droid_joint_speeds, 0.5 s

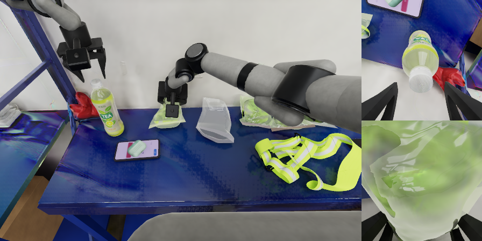R joints -56 -7 -47 -51 -72 -44 -58, 608 110 59, 30 13 -94, -2 99 13, 57. L joints -87 42 -70 -42 -9 -79 -76, 516 319 241, 0 2 -100, -33 94 2, 55. Torso joints 548. Base. Camera 66 62 505, 71 2 -71, 0 -100 -3

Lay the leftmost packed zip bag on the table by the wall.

[0.03, -0.05, 0.01, 0.07, -0.09, 0.00, 0.04, 0.81, 0.09, 0.08, 0.11, -0.16, -0.06, 0.07, -0.01, 0.38, 0.000, 0.000, 0.000, 0.000]
